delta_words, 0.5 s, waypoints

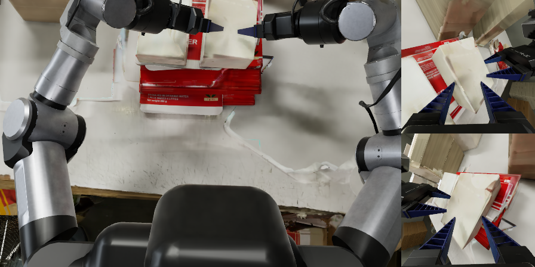R 118 794 397, -69 64 32, 72 57 40, 66. L 25 788 405, 74 64 21, 64 -58 -50, 65. Camera 992, 0 98 18, 100 0 0

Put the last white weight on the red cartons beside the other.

R down 1 near 1 tipaway 0 open 13 L left 3 down 4 near 1 tipaway 0 close 1
